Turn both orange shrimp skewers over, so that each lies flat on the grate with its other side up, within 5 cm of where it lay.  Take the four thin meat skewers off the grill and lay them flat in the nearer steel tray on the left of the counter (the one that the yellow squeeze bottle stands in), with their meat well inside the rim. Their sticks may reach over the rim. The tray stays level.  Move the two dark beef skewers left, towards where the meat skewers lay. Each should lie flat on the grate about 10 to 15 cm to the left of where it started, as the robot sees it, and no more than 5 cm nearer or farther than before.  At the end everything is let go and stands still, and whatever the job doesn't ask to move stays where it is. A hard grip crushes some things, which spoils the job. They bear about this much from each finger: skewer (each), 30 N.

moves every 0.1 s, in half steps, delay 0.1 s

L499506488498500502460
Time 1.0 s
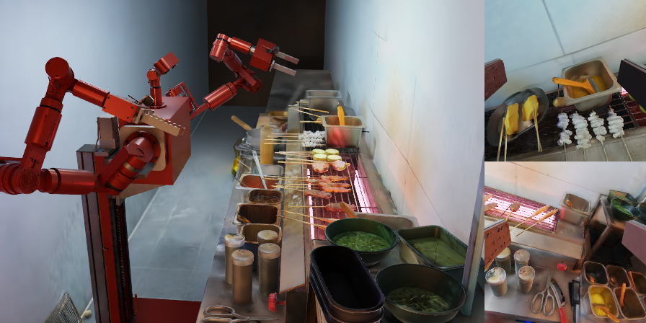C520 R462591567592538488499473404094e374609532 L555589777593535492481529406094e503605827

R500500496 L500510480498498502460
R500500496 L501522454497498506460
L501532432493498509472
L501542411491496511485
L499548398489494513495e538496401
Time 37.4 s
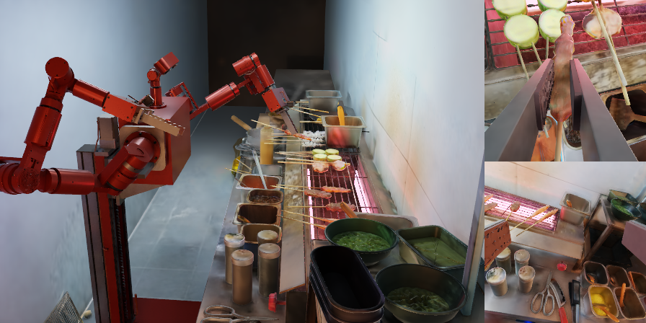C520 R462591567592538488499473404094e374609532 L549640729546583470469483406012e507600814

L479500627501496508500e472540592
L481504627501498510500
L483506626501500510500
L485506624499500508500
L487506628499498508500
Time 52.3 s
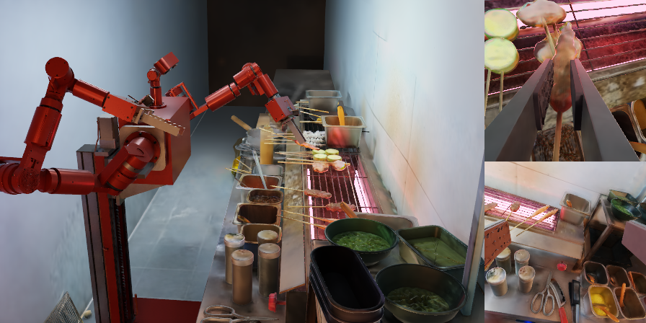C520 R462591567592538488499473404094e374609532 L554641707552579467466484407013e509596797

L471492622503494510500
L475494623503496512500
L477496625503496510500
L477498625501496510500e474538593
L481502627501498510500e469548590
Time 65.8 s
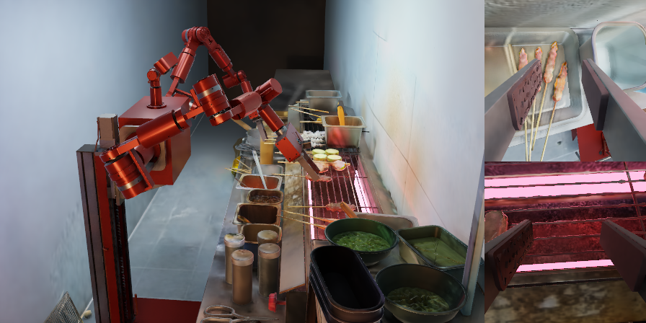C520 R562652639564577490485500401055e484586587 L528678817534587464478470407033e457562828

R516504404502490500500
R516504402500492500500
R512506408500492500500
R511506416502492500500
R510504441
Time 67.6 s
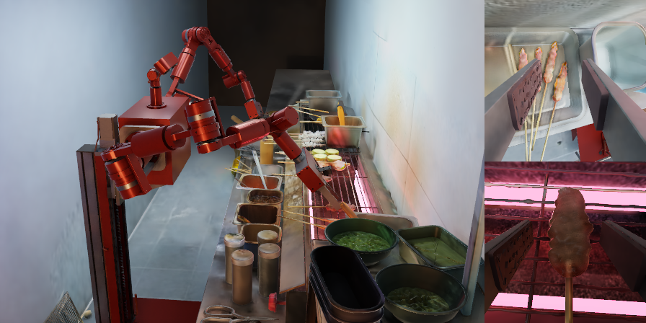C520 R573662609564577497495500400055e480595560 L528678817534587464478470407033e457562828

R506510499
hold
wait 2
R500502500500500500495
R500502500500500500495
R500502500500500500490
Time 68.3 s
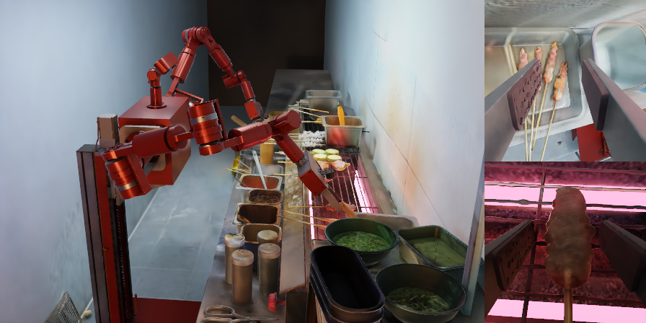C520 R574662609565576497495500400052e481596560 L528678817534587464478470407033e457562828

R500502500500500500490
R500500500500500500490
R500500500500500500490
R500502500500500500490
R500500500500500502490
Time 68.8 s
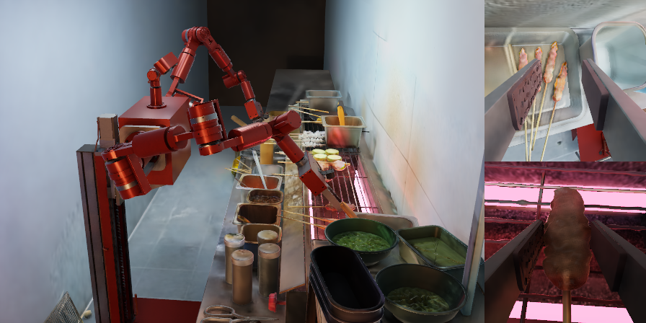C520 R575662609565576497495500400035e481596560 L528678817534587464478470407033e457562828

R500500500500500500490
R500502500500500500495
R500500500500500500495
R500500500500500500495
R502500498500500500505
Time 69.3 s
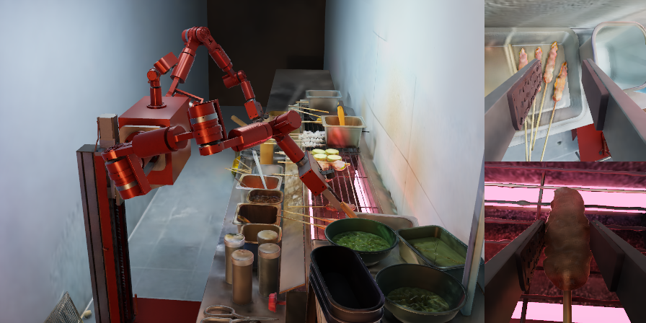C520 R575662609565576497495500400035e481596561 L528678817534587464478470407033e457562828

hold
R498488504
R499476506
R502458518
R503444530
R504460560
R507482584
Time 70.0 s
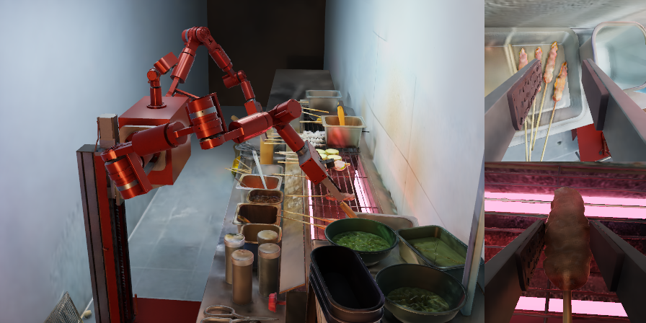C520 R575653616564576496495500400035e482593567 L528678817534587464478470407033e457562828

R508492596
R507498600500500500500
R504514578
R502530556
R503540532
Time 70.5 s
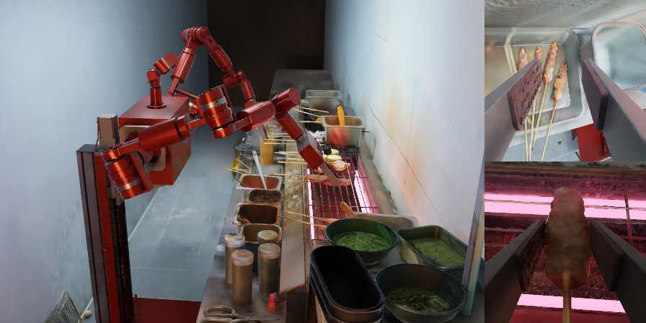C520 R576655638564577497495500400035e488593584 L528678817534587464478470407033e457562828

R501546514
R500534504
R500518502e500500504
R500508500e498494504
hold
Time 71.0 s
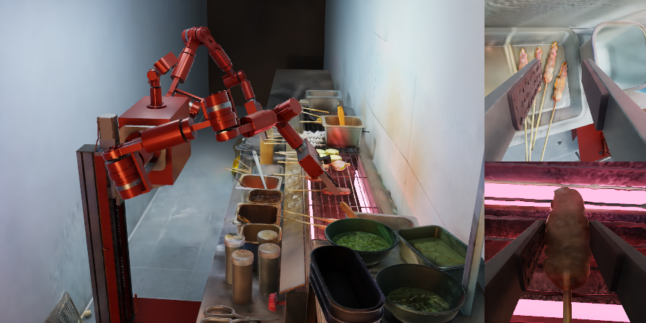C520 R577662640564577497495500400035e490595586 L528678817534587464478470407033e457562828

hold
hold
R500500500500500500521
R500500500500500500521
R500500500500500500509
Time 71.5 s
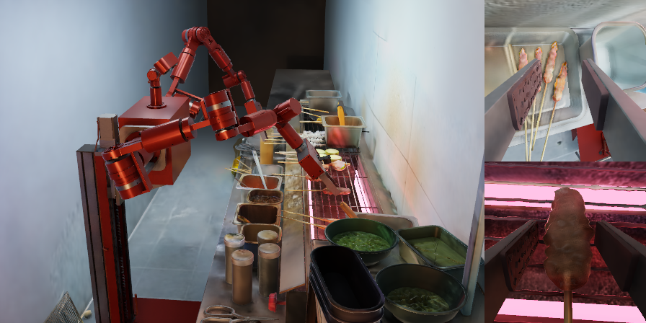C520 R577662640564576497495500400056e490595586 L528678817534587464478470407033e457562828

R500498500
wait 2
R496486500500500500495
R492474501500500500495
R478448498500502498490
R465426494500504496490
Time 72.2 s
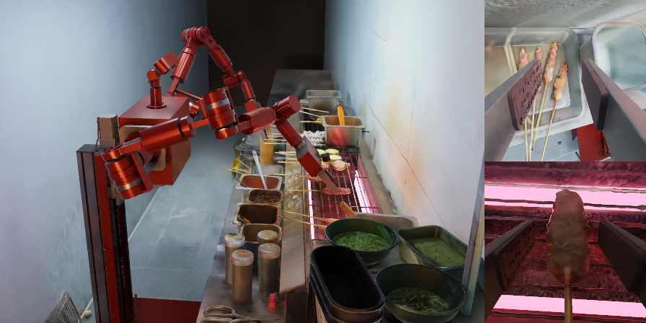C520 R574657640564576496494500400047e487591585 L528678817534587464478470407033e457562828

R448442467497510488490
R432466443494518479490
R419484422491522473490
R412494407491526469491
R409498405488528467494
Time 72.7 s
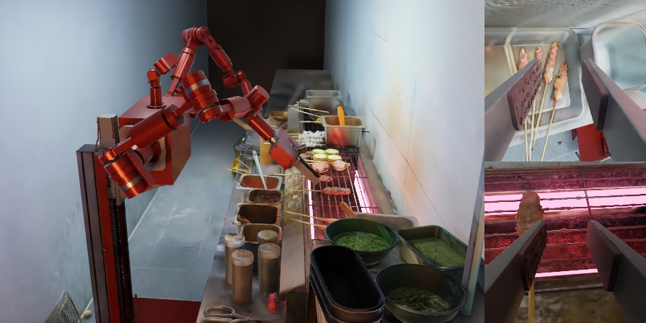C520 R554650624576562480476499403030e478578581 L528678817534587464478470407033e457562828

R410496409488526467500e465454530
R417496418491522471500e474464541
R428496427491520475500
R455496453494514483500
R471500473495508490500
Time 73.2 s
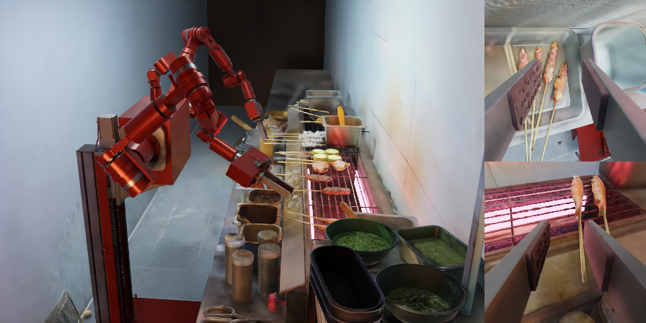C520 R534650603582541460456500410027e472570587 L528678817534587464478470407033e457562828

R487500489
Re495494511
Re495494507
hold
hold
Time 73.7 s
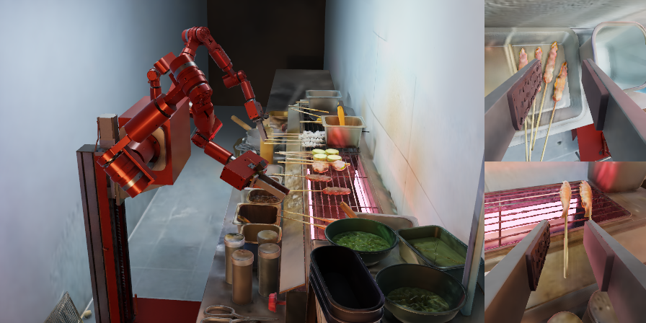C520 R533649602582538457454500411027e473571592 L528678817534587464478470407033e457562828

hold
R502504500497500492500
R502510498493500487500
R506520497485500473500
R510526497478500460500
R514534499478500466500
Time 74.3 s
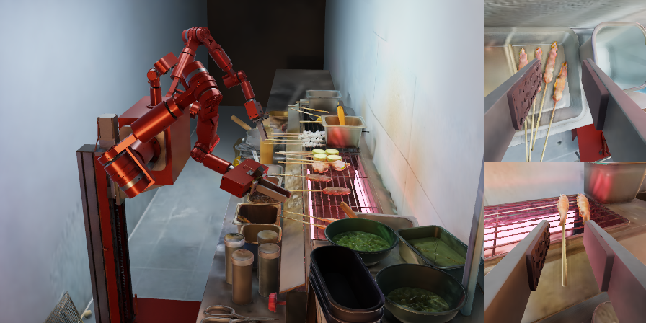C520 R534652600587516453452501412027e481581602 L528678817534587464478470407033e457562828

R518538496483500472500e570630531
R523538490490500485500e554604482
R525540485498500496500
R521528488
R515524490e515532466
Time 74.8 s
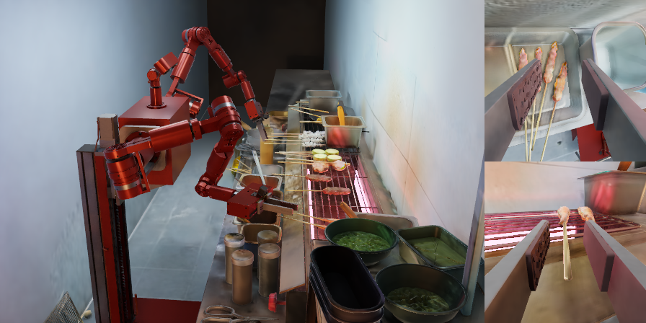C520 R540661598588500452452500412027e493603609 L528678817534587464478470407033e457562828

R510512495e511522469
R502502498
hold
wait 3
R500500500500500500493
R500500500500500500493
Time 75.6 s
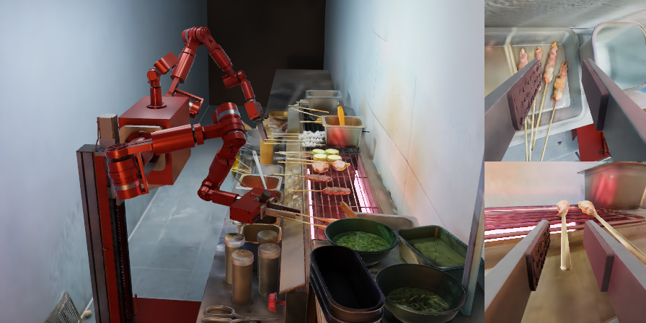C520 R541663597588501452452500412023e495606605 L528678817534587464478470407033e457562828

R500500500500498500487
R500500500500500500487
R500500500500500500491
R500500500500500500493
R500500500500500500495
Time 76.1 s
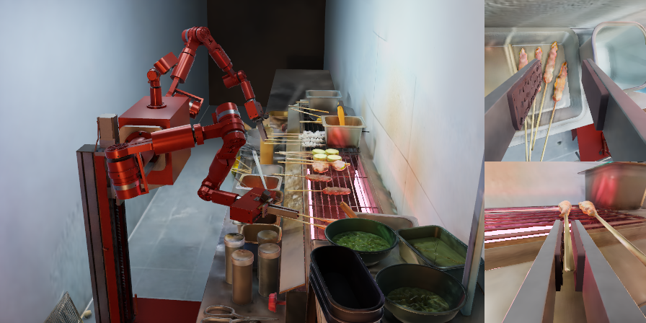C520 R541663597588501453453500412004e495606605 L528678817534587464478470407033e457562828

hold
hold
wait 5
R500498500492500505497
R500496500485500510514
R500488500472500519496e496484484
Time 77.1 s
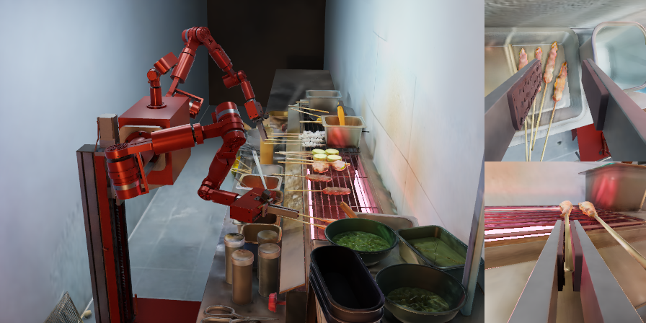C520 R541662597588501452453494412010e494603606 L528678817534587464478470407033e457562828

R500484500457498529493e492472483
R502480500446498536500
R502476502436498541500
R500476502434496541500
R500478502432494541497e479456494
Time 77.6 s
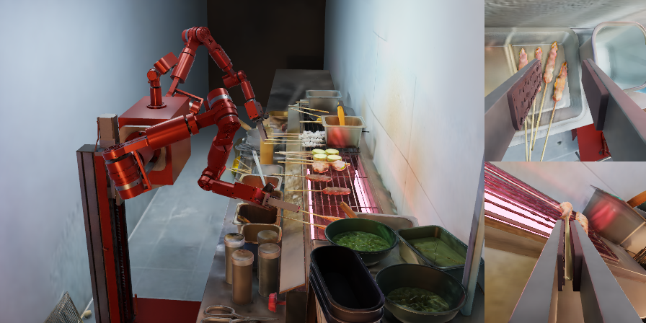C520 R542658597588507453468434431003e489593607 L528678817534587464478470407033e457562828

R502480502432494541514e485468488
R502484500434494539496
R500490502434492539493
R500494502430492538500e489484507
R500496502429492536500e500500502
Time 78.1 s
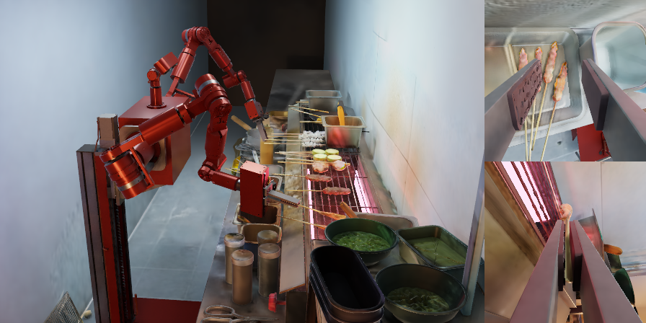C520 R542654598588510453506401490003e484585611 L528678817534587464478470407033e457562828

R500502502431492535500
R500508502429492536497
R500510502427494534514e504514522
R498514504429494532496e514528515
R498518502429494532493
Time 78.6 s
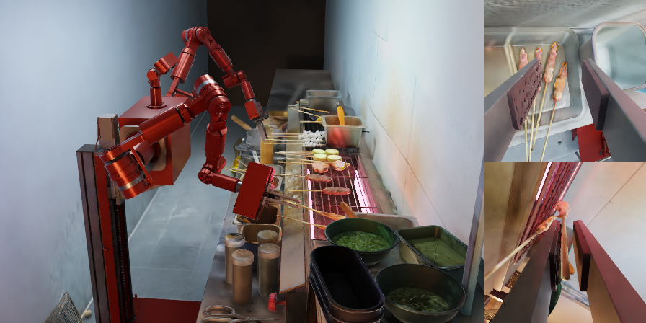C520 R541656598588508453536424554004e485587615 L528678817534587464478470407033e457562828

R500520502427494532500
R500522504427496530500e531552493
R498522502436498525500e531552487
R498520500446500522497
R500512502465500516497
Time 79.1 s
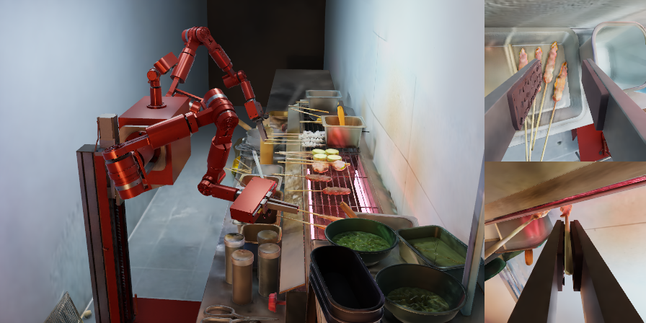C520 R541661598588501453546483587004e490597617 L528678817534587464478470407033e457562828

R500508500481500508497e512522483
R500504500490500503497e512518481
R500504498498500502514
R500502500500500500496
R500500500500500500493
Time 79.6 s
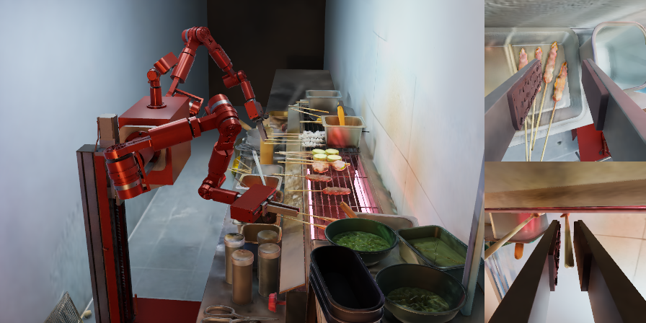C520 R541662598588500453547493588004e491601615 L528678817534587464478470407033e457562828

hold
hold
hold
R500500500500500500523
R500500500500500500523
R500500500500500500511e508508479
